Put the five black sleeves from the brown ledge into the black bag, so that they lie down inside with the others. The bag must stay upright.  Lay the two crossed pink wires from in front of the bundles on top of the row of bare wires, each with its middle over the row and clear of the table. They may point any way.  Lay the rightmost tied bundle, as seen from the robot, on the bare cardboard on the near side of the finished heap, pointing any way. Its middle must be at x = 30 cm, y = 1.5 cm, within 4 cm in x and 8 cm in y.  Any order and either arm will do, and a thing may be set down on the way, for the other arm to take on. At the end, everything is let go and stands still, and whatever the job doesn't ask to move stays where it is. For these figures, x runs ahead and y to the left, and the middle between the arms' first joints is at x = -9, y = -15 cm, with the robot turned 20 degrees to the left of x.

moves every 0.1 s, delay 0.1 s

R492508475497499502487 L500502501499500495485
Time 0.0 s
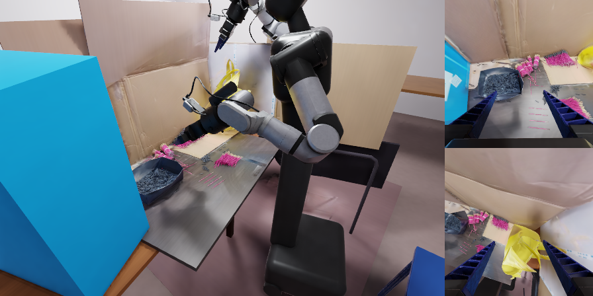C529 R492546590445583511521501598104e571518613 L464607457435558549560500580104e565580397

R484515451493498505487 L501504503499500491485
R482521439492497505479e483504493 L500504504498500490477
R483521441491498504485e482502492 L501506503497500489484
R484521442490499504479 L500505504497500490477
R484522442488500504485 L500506504498499490485
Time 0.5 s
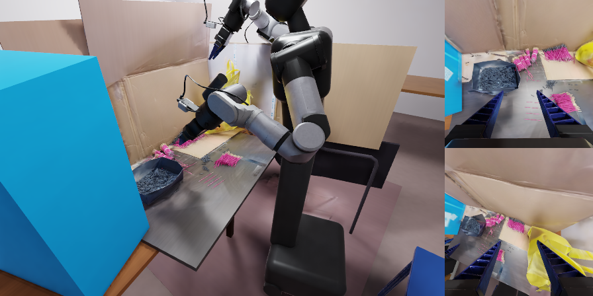C529 R484554565439579499519517597075e563521610 L465609458445570546559493581071e554578394

R484525442485501503479 L501507504498500490478
R485526442483501503486 L501507503497500490484
R486529443481503502479 L501508503496499489477
R487531444479504501485 L501508504496499489484
R489533449476505501479 L501509505496499490477
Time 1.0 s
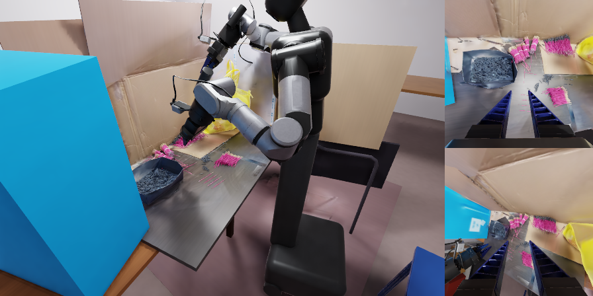C529 R474566535433571478522547585042e553534604 L466613460459581542555486582035e540575394

R492533454475507501486 L501509504496499490484
R497535462475508500492 L502510504496499490492
R500535467475508501500 L501510504495498490500
R504540476475510501500 L502511504495498490500
R509544480476511501500 L502511504495498491500
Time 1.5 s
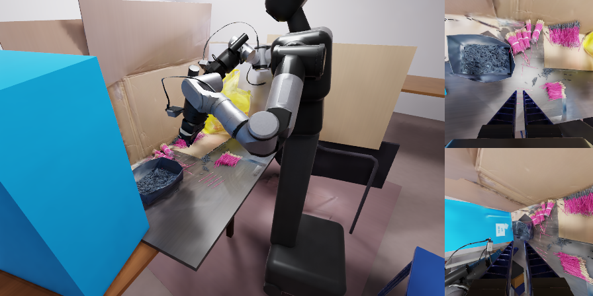C529 R470582515425552460529581551025e556560598 L467618462474590534550482585015e527572398

R518551491480515497500 L502512504495497491500e477488506
R525557498483518493500 L502512504495497491500e477485506
R528552502488519488500 L502512503494497491500
R529547504491519483500 L503513504494497491500
R525535506492518482500 L502513506494496491500
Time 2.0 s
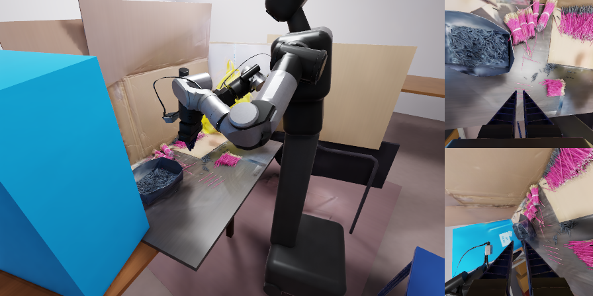C529 R479607514418550471548587514025e577588586 L468624464488596524542483589015e516569402

R524532506491517481500 L502514505494496491500e480490512
R521525506490517482500 L502514505494496492500e481487510
R520524507489517482500 L501514501493495493500
R519522508488517484500 L503514504494495492500
R520522509488518484500 L503514505494495492500
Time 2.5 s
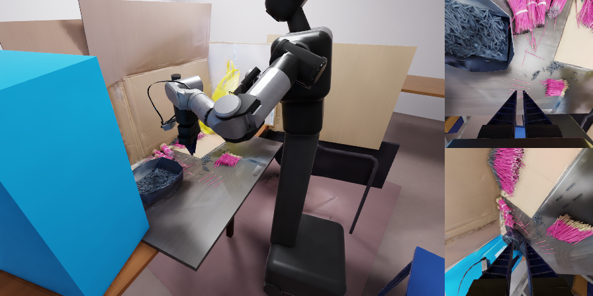C529 R491623517432572484573565480025e583596574 L470631467501599513533487594015e507566410

R521521509486518485500 L503514504494494493500e485492516
R520519509485518486500 L503514504494494493500e485490514
R521519511485519487500e521503497 L501514501493494493500
R521518511485520489500e523501499 L503514504493494493500
R522518515486520491500 L503514504493493493500
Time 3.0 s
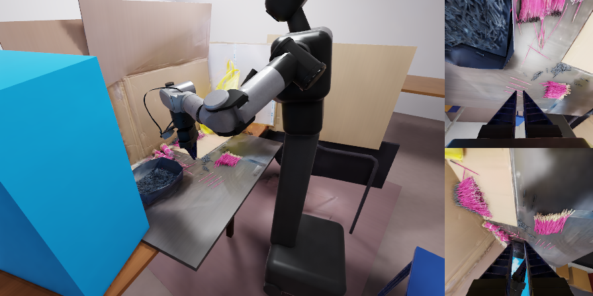C529 R502633522447583484573535441025e593599569 L471638469513599503521494598015e501566419

R523517516485520491500 L503514504494493493500e489495519
R525517518485521492500 L501508501497496496500e491490509
R526516521486523494500 L498502497
R529516525487524495500 L499500498
R531516529489524495500e549486494
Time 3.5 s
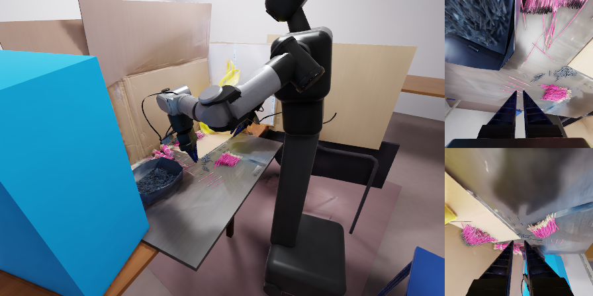C529 R514642531451585481546507411025e613598565 L472642470521598498514499599015e497564426

R534515535491525496500e550481491 Le496490499
R535514540493525497500 Le495488498
R538513547498526497500 L498500498
R540511551501526497500
R539509552504525496500
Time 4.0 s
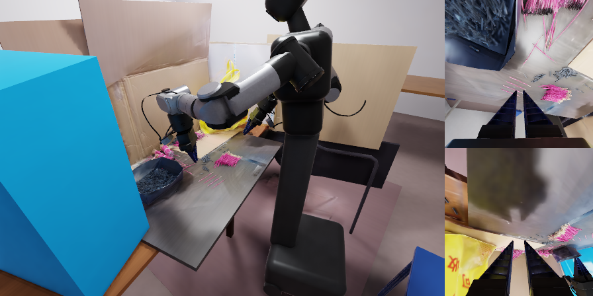C529 R532649551450586494501494400025e636588558 L472642470520598498514499599015e496562425

R538507555507523495500
R521502531504513497500 Le496491499
R507501509501504499500 Le497492499
L499500498
hold
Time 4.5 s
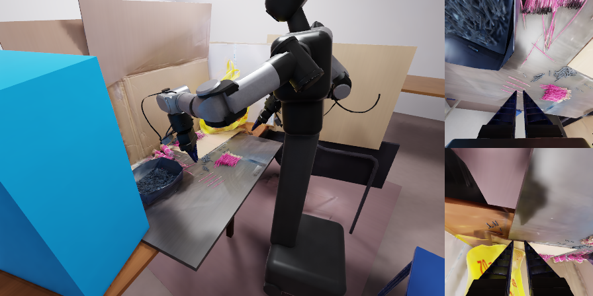C529 R543651567455588512476501403025e644582549 L472642470520598498514499599015e495560425

hold
hold
hold
hold
hold
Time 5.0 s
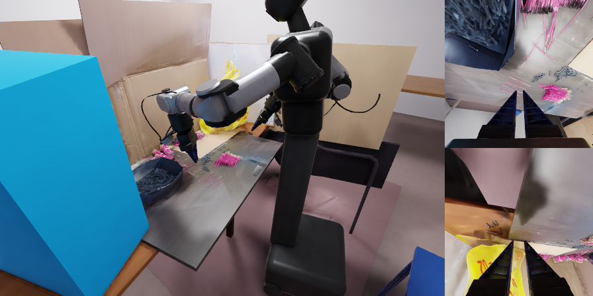C529 R543651567455588512476501403025e644582550 L472642470521598498514499599015e495560425

hold
R502505511500501500500 L497504507499491503500
R503511521500502499500 L494509515498482505500
R504514526500503499500 L495512519498481506500
R502513526500503500500 L495512519498480506500
R504514526500503499500 L496511518498480505500
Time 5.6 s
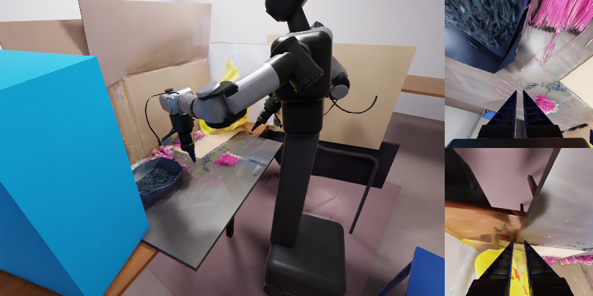C529 R545655575456589513473500404025e644582553 L469645476513599499488502599015e496562427

R503513526500503499500 L496511519498480505500
R501507516 L495512518498480506500
R499502505 L495512518498480506500
L495512518498481506500
L495511518498481506500
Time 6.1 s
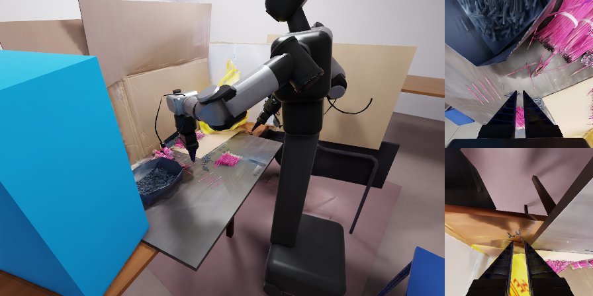C529 R546660583457589514469501405025e643583558 L466651485502600498451503587015e496567432

L495511518499480506500
L495511518499480506500
L498507510499489503500
L500503504
hold
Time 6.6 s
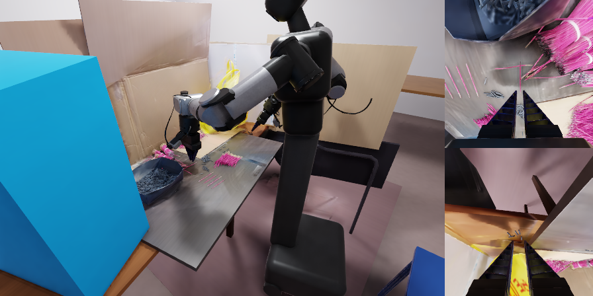C529 R546660583457589514470501405025e643583558 L464655492495600495428499569015e497571439

hold
hold
R498506502 L500507502
R496513504 L500513502500502500500
R497514503 L501514500
R498512501 L501513499
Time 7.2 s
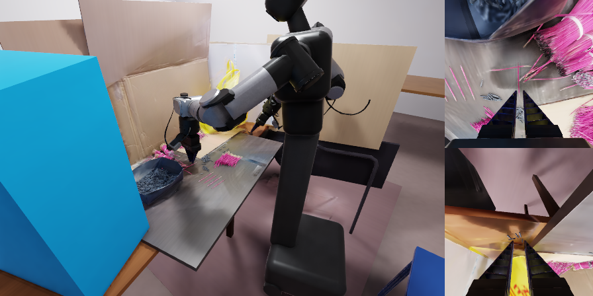C529 R545663584457589514469500405025e642584558 L463658492494600496429499570015e498571440

R499508501 L501510499
R500506501 L501507499
R500503500500500500494 L501505499500500500494
R501502500500500499494 L501505499500500500494
R502502499500500499488 L502504498499500499492
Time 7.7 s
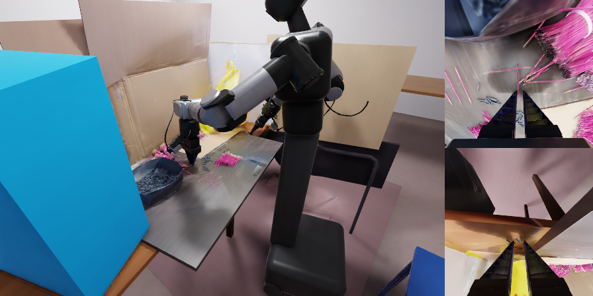C529 R544665584456589514469500405021e640585558 L463661493494600496429499571013e498572441

R502502499500500499489 L503503497499500499493
R503502499500500499491 L503502498500500500495
R500500500500500500494 L500500500
R500500500500500500495 L500500500
R500500500500500500495
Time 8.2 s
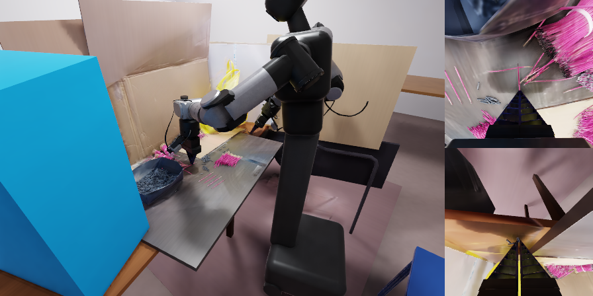C529 R544665584457589514470501405006e641585558 L463661493494600496429499571001e498572441

hold
hold
R507486494500500500504 L509488499
R514471489 L517476498
R509477494 L510482499
R502491501 L503494501
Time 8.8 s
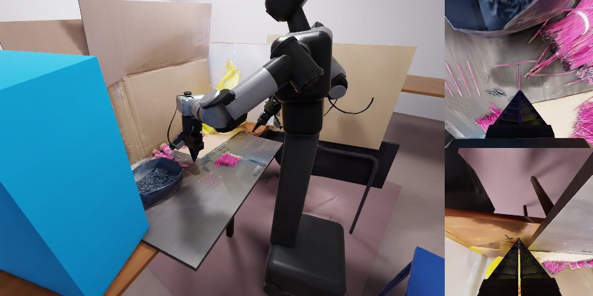C529 R547660581457589514470500405005e644582556 L467655492494600495429499570001e498571438

R500498502
R500498502
R499498502
R499499502
hold
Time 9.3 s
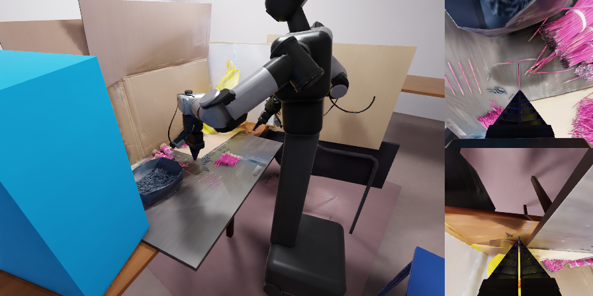C529 R547658581457589514470500405005e644582556 L467655492494600496429499571001e498571437

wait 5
R488494478500493500508 L519491503499505500500
R476488456500485500500 L538482505499511500500
R468488440499480501500 L540484508500519500500
R469492439499479501500 L533490505500522500500
R470497437499477501500 L526496504500522500500
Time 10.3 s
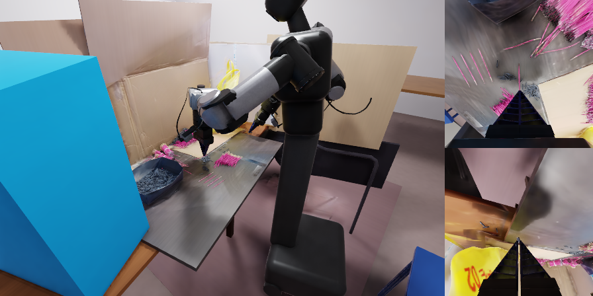C529 R538655565455589505490501400006e639586557 L480649494494600496443500582001e498570434

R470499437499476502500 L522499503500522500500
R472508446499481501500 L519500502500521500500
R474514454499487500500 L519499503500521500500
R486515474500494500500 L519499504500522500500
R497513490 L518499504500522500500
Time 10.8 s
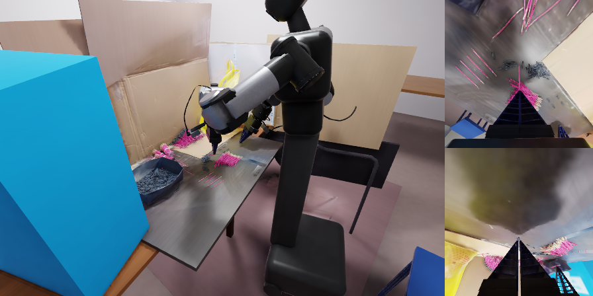C529 R524657539454588490522501402006e626595558 L491648495493600498479500598001e498570432

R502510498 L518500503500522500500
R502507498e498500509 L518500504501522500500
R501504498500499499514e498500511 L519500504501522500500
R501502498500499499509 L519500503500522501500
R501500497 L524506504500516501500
